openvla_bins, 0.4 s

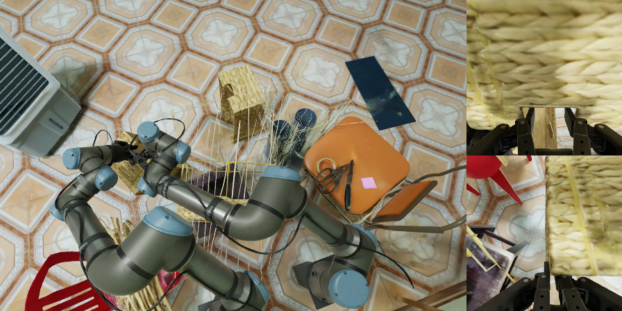R -320 47 1135, -9 44 90, -72 -65 24, 10. L -431 -20 1125, 39 -10 92, -73 -65 24, 49. Camera 1487, 0 -35 -94

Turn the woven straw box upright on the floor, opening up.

148 86 139 161 156 116 0 144 92 143 154 152 118 204
